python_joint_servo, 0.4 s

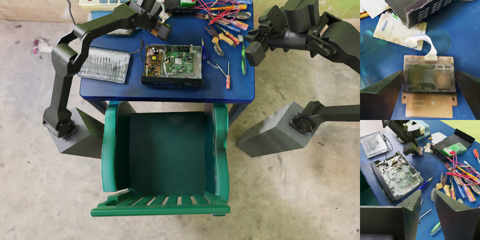R joints -1 70 74 -45 1 0, 228 -209 279, 50 57 -66, 75 -66 1, 17. L joints 19 136 106 -27 -1 -2, 451 100 31, 44 -35 -83, -61 -79 0, 62. Camera -176 10 897, 22 0 -98, -2 -100 -1
right.servo_j([-0.014, 1.215, 1.292, -0.789, 0.012, 0.004])
right.gripper.move(0.017)
left.servo_j([0.324, 2.368, 1.858, -0.465, -0.021, -0.035])
left.gripper.move(0.062)

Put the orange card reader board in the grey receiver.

left.servo_j([0.262, 2.332, 1.906, -0.576, 0.062, 0.109])
left.gripper.move(0.021)
